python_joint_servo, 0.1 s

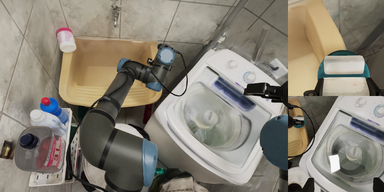R joints -81 -92 -71 -84 88 5, 607 -264 1310, 41 2 -91, 6 -100 0, 88. L joints -94 -147 -54 -42 93 -2, 923 32 888, 48 0 -88, -3 -100 -2, 66. Camera 285 91 1721, 45 -3 -89, 24 -96 15
right.servo_j([-1.410, -1.614, -1.240, -1.464, 1.542, 0.095])
right.gripper.move(0.088)
left.servo_j([-1.646, -2.557, -0.942, -0.741, 1.626, -0.028])
left.gripper.move(0.066)

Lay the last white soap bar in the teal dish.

left.servo_j([-1.646, -2.566, -0.934, -0.737, 1.625, -0.028])
left.gripper.move(0.026)
